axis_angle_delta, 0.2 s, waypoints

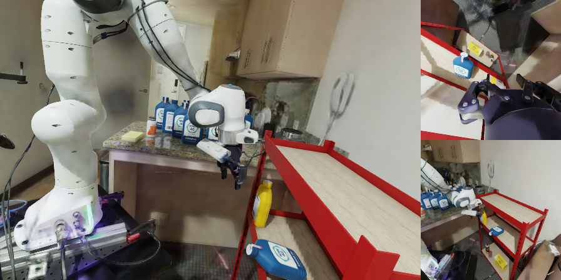R 400 -304 -2, 20 -7 -98, 28 96 -1, 74. Camera -196 -661 342, 75 61 -27, 66 -74 15

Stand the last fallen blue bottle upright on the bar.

position: -2.4 -4.8 -3.0; rotation: -0.08 -0.07 -0.99 6.3; gripper: 7.4
